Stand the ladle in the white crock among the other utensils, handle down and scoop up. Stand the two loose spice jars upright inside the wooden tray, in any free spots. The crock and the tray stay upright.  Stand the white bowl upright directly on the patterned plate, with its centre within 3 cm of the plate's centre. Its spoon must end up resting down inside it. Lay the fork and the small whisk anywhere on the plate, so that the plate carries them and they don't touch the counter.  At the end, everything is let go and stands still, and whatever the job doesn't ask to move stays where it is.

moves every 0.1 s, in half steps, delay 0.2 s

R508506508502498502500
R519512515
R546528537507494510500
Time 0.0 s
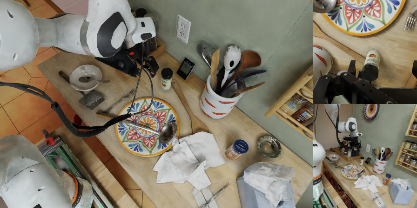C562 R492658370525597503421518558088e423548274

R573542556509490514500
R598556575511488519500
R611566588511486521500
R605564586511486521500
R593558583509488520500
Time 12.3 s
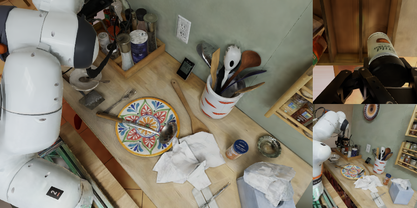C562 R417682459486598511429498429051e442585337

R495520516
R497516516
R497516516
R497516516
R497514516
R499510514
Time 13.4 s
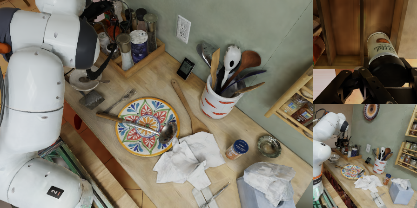C562 R416686461487598512429500430051e441587339

hold
hold
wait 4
R502500498498500500520
R500500498498500500520
R500498498500500500520
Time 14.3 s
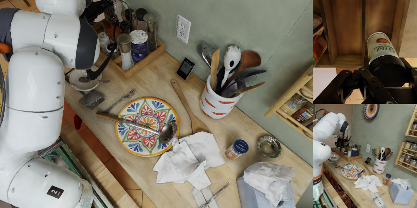C562 R416686461487598512428500430051e441588339

R500500500500500500512
hold
hold
hold
hold
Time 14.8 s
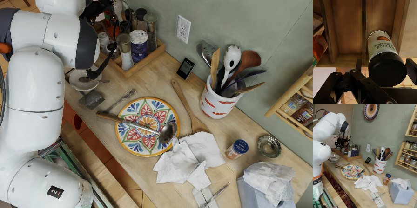C562 R416686461488598512428500430070e441587339

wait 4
R500490498
R500476498
R500442498
R502408496
R508388471500504500518
R517380447500506500518
R534396398498510502514
R550416357498514502505
R564432322496518502500
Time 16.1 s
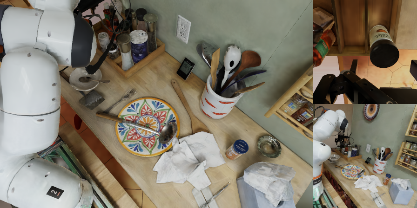C562 R418669460489598514427501432088e441579332

R571440306498520502500
R579448297500520500500
R584454295502518498500
R593462298504516496500
R599468304506516496500
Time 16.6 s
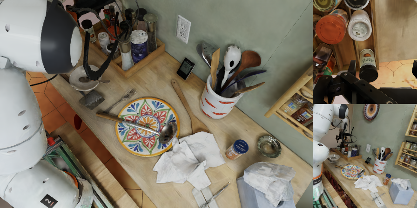C562 R431658433488599512419497442088e440560310

R607478312506516494500
R614484319506516494500
R620490329506516494500
R623496339508516496500
R625502347508516496500
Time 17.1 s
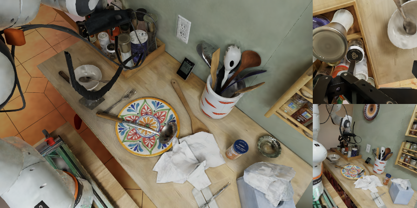C562 R451653402490599512412497452088e428549286

R628506354506514498500
R630512364506514498500
R631514372506514498500
R634520382506514500500
R638522390506512498500
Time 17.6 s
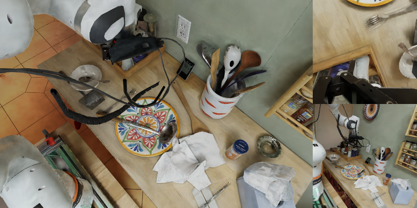C562 R477654376493599513407498464088e422548274

R642526396506512498500
R644528398506512496500
R649532401504512496500
R653536403502510496500
R655536405502510496500
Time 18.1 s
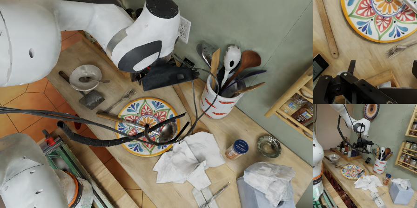C562 R504658356494598516403498475088e426547272

R659534409502510496500
R663534411500510496500
R665534410500510498500
R667534412500510498500
R669534412500510498500
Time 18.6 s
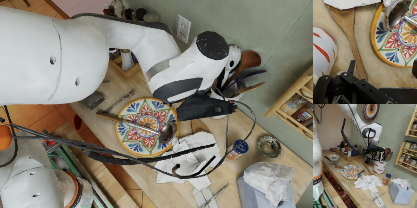C562 R531663336496598517401499486088e437548275

R667536412500510498500
R665536414500510498500
R650532423502508500500
R636530432504506500500
R613524449504504502500
